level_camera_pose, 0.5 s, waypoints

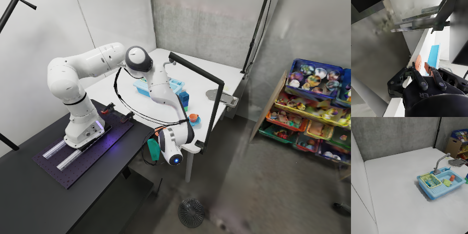R -110 826 651, -32 47 82, -17 -88 44, 38. Camera 848, 0 71 70, 100 1 0
R473706413468547582483412544038

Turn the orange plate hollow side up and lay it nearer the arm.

R472702414468547582483412544038
